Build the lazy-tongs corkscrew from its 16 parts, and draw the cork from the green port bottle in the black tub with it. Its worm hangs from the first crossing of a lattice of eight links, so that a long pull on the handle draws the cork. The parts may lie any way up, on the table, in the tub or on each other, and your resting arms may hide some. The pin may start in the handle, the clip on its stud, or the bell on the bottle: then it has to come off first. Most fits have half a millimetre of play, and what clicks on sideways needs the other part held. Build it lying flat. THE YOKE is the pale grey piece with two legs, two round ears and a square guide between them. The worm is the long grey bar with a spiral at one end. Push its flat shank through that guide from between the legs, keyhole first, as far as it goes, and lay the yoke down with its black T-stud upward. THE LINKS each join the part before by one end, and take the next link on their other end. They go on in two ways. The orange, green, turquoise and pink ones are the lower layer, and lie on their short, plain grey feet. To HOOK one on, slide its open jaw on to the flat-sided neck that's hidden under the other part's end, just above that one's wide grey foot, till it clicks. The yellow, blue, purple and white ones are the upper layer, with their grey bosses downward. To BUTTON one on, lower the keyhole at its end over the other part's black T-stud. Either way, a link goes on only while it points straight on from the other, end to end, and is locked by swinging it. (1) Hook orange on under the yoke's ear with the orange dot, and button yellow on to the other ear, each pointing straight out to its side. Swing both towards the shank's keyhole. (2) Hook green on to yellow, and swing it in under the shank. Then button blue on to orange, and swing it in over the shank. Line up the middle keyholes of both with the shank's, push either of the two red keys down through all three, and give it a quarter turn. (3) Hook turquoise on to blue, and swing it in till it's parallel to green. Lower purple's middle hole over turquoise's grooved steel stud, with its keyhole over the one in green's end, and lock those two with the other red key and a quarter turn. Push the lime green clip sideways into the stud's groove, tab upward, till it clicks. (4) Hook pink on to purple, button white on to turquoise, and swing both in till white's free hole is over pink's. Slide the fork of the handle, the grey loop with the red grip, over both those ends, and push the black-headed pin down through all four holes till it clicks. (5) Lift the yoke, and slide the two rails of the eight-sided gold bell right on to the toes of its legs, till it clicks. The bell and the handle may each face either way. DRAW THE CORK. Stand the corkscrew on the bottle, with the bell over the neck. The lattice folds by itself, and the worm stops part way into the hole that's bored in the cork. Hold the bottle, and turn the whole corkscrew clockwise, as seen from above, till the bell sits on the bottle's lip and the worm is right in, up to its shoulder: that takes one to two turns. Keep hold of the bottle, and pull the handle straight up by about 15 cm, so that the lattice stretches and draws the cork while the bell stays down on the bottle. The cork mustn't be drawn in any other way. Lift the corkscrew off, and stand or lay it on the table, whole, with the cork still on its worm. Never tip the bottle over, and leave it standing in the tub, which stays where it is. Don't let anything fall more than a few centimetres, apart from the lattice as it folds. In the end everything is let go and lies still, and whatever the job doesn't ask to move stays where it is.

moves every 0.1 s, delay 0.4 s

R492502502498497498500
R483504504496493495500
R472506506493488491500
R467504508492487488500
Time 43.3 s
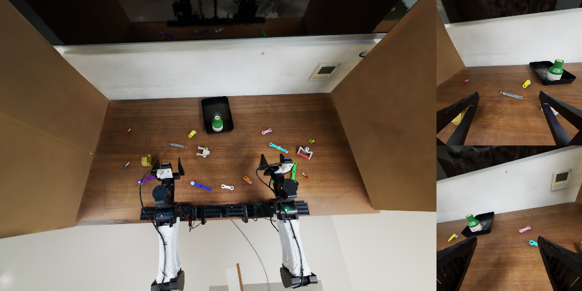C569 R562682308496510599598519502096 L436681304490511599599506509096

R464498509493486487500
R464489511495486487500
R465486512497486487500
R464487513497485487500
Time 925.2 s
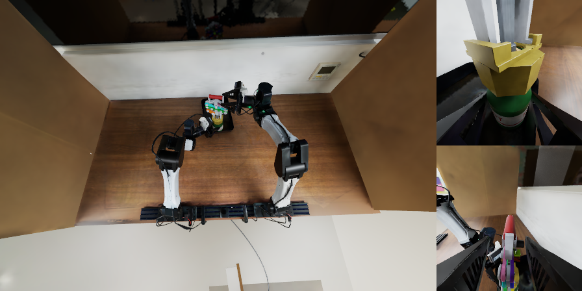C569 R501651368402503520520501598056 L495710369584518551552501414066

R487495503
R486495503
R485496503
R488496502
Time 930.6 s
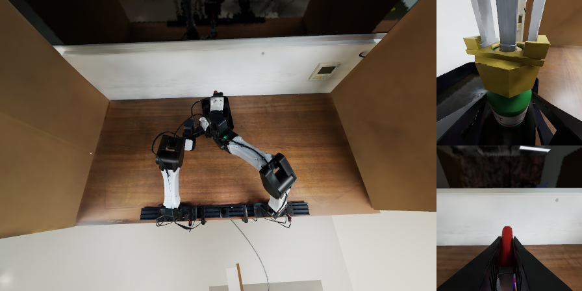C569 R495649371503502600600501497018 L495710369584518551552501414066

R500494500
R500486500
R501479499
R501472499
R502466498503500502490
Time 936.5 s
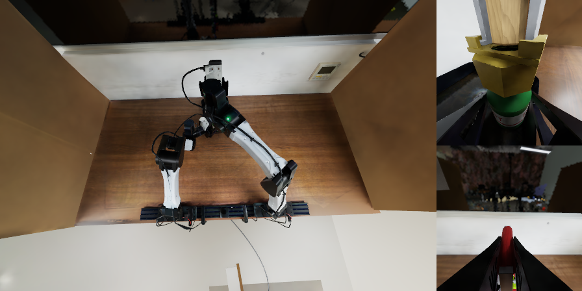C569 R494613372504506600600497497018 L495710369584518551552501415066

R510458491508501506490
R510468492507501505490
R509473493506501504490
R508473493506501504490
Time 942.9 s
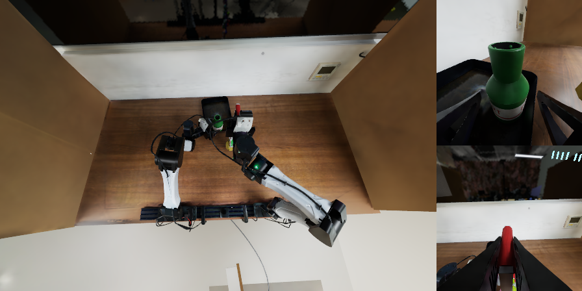C569 R517629336504500600600504496018 L492712367583520551553499415089

R497513501498500498490 L475452489510504499500
R498512501 L474446491512504500500
R498513502 L476448490511505500500
R498511502 L481453491511505500500
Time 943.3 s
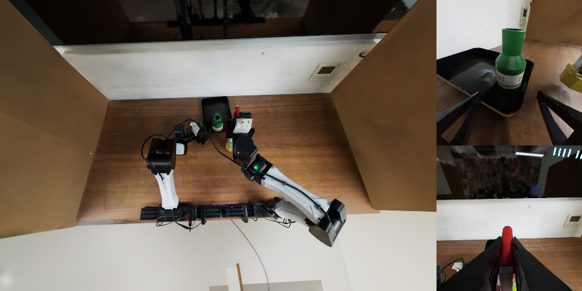C569 R517632336504502600600502496018 L480713360582525552555493417089

R498509502 L484455493512505500500
R499509501 L487460492511505500500
R499508501 L491464494510504501500
R499509502 L495467496511504501500
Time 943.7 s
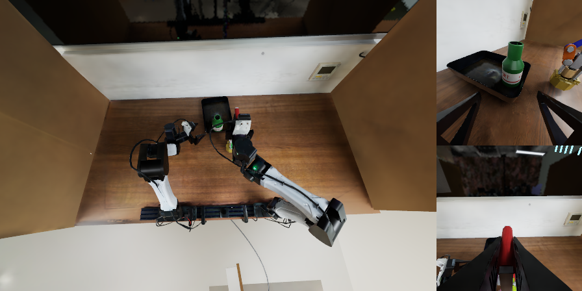C569 R517635336504502600600501496018 L471705358582524553556492417089

R499510502 L499471498510503501500
R499511502 L500474499510503500500
R499513502 L499474499509503500500
R499512502 L499475499509503500500
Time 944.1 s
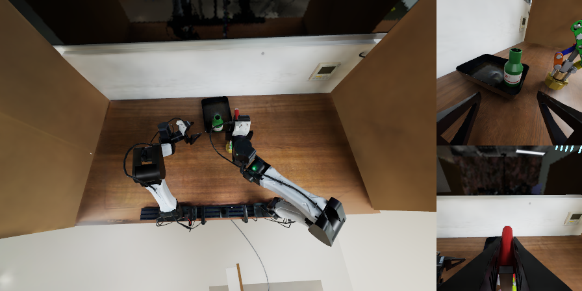C569 R517637336504502600600501496018 L466700356582523552555493417089

R499512502 L499478500508502500500
R499512502 L500486500505501500500
R498515502 L500494500
R498518502498500498490
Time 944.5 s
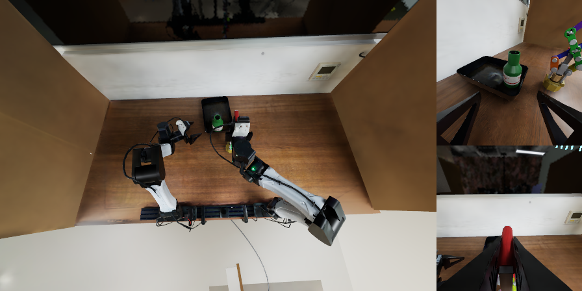C569 R517639336504502600600502496018 L466698356583522551554495416089

R498520503497500497490
R498518503497500496490
R498516503497500496490
R498513502497500497490
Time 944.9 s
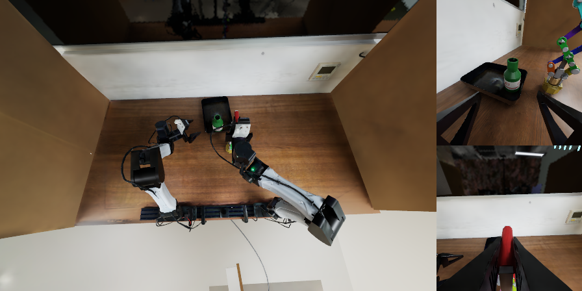C569 R517640336504500600600504496018 L466694356584519551552500415089

R498513502497500497490
R498512502497500497490
R498513502497500496490
R499511502497500497490
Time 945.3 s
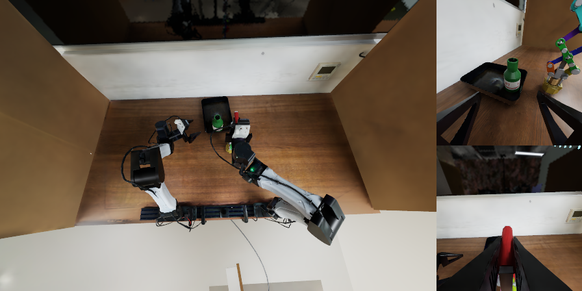C569 R517642336504501600600504496018 L466694356584519551552500415089

R499508501498500497490
R500504501
R500502501
R500501500
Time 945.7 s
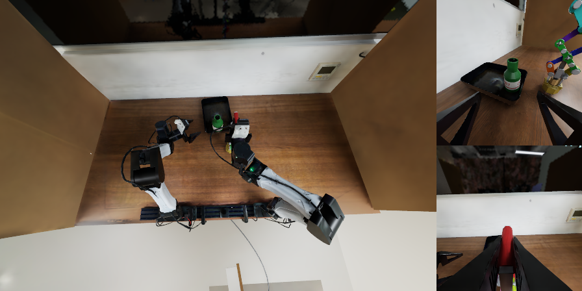C569 R517643336504502600600503496018 L466694356584519551552500415089

R500501500
hold
R500507500
R500512501
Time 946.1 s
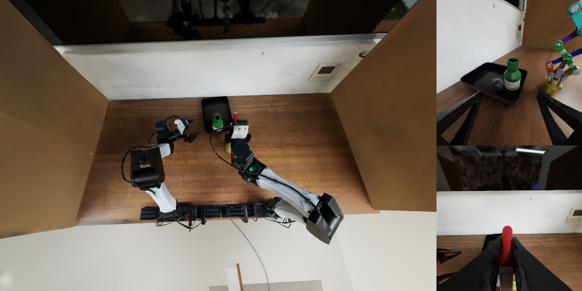C569 R516645336504503600600502496018 L466693356584519551552500415089

R500521501
R500525501
R500528501
R500529501
R500528501
R500529501
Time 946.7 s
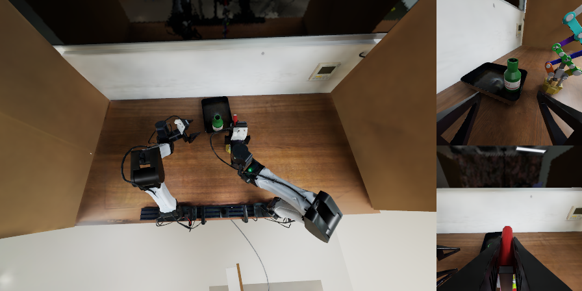C569 R516650336504503600600501496018 L466693356584519551552500415089

R501528501
R501525501
R501519501
R500514501
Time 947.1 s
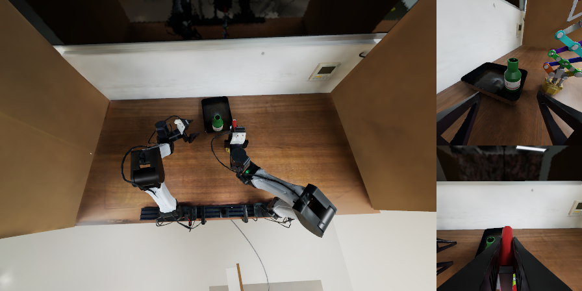C569 R516660336504503600600501496018 L466693356584519552552500415089

R500512501
R500511501
R501510500
R501507500
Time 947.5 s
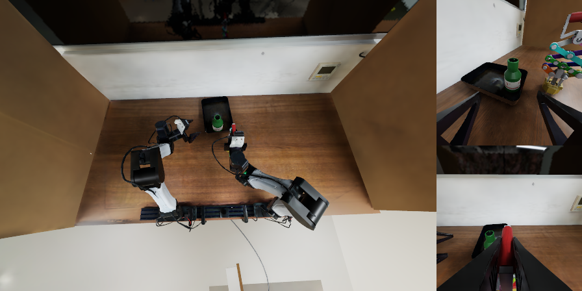C569 R516669336504503600600501496018 L466693356584519552552500415089

R501506501
R500506501
R500507501
R501505501
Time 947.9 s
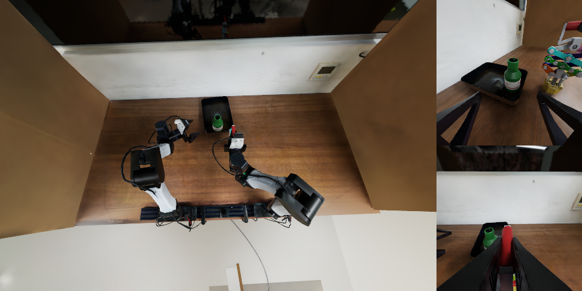C569 R516673336504504600600501496018 L466693356584519552552500415089

R501502501
hold
hold
R501500501501500500520
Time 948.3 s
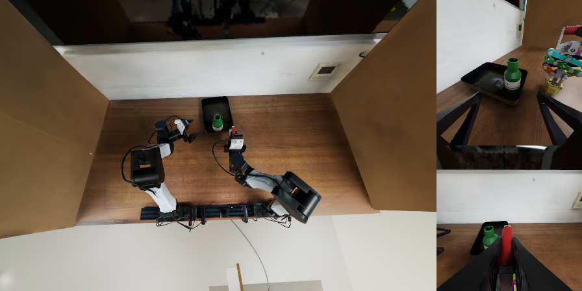C569 R516675336504504600600501496018 L466693356584519552552500415089

R500500501500500500520
R500501500500500500535
R499501500500500499520
R500501500499500499510
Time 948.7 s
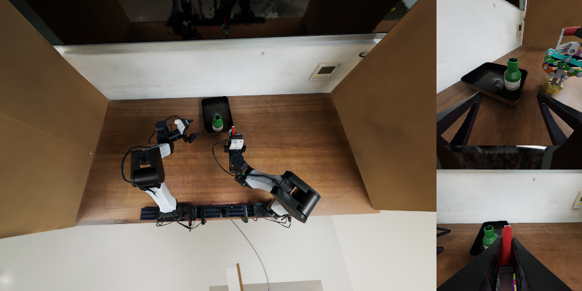C569 R516675336504503600600501496020 L466693356584519552552500415089

hold
hold
hold
R500499500500500501520
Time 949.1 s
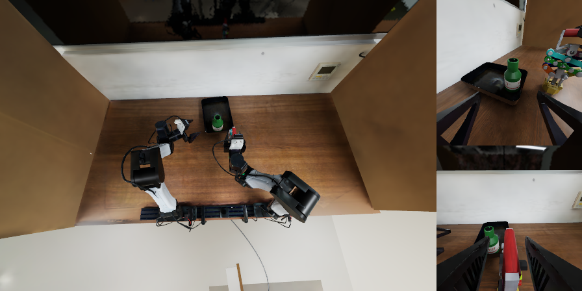C569 R516675336504503600600501496056 L466693356584519552552500415089

R500499500500500501520
R500498500501500501509
hold
hold
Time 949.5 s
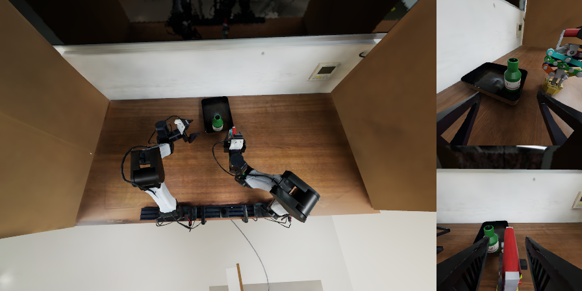C569 R516675336504503600600501496062 L466693356584519552552500415089

hold
R500498500501500501520
R500498500500500501520
R500500500500500500510
hold
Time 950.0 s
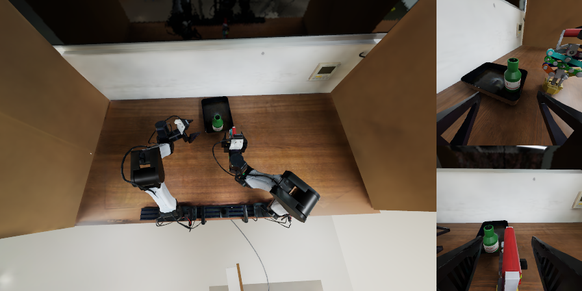C569 R516675336504504600600500496076 L466693356584519552552500415089

hold
hold
R499499488
R499498476
